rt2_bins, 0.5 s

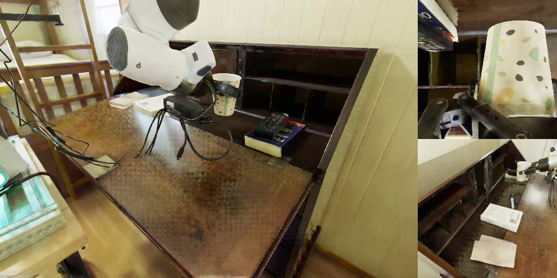R 555 -293 116, 91 -2 -41, 3 100 1, 79. Camera 67 -669 284, 65 60 -47, 68 -73 0

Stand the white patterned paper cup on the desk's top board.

0 128 127 128 128 128 128 16
